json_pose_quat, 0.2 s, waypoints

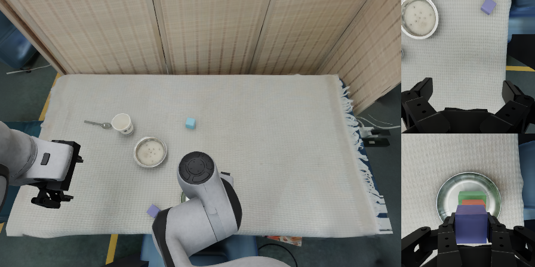R 343 -62 129, -1 -2 -100, -100 9 1, 33. L 332 256 318, 2 -1 -100, -100 -2 -2, 85. Camera 240 -74 858, 40 3 -91, 7 -100 0
{"right": {"position": [0.343, -0.062, 0.129], "rotation": [0.011, 0.673, -0.740, 0.003], "gripper": 0.033}, "left": {"position": [0.332, 0.256, 0.318], "rotation": [0.002, -0.715, 0.699, -0.012], "gripper": 0.085}}

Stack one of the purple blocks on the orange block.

{"right": {"position": [0.336, -0.058, 0.125], "rotation": [0.001, 0.670, -0.742, -0.001], "gripper": 0.000}}
